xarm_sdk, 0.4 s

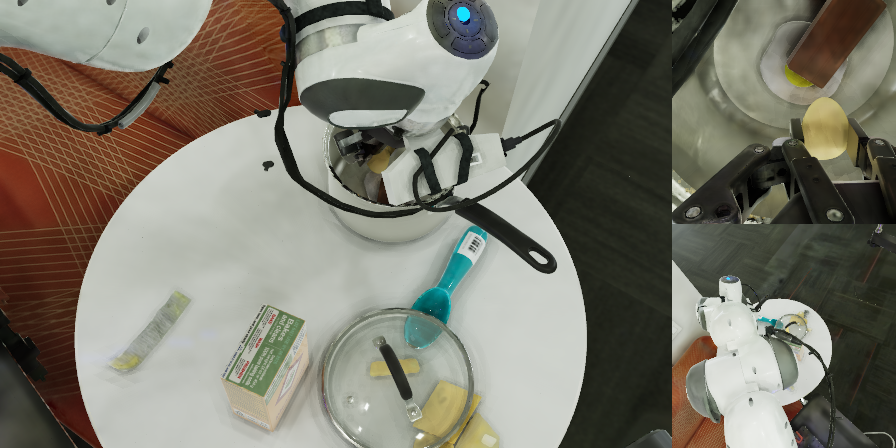R 683 -225 53, 6 32 -95, -96 29 4, 35. Camera 253 -644 875, 34 39 -86, 75 -66 0
arm.set_servo_cartesian([682.7, -225.3, 53.1, 177.8, 18.8, -107.5])
arm.set_gripper_position(340)

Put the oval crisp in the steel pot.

arm.set_servo_cartesian([695.2, -218.2, 36.6, 179.8, 19.9, -106.6])
arm.set_gripper_position(0)
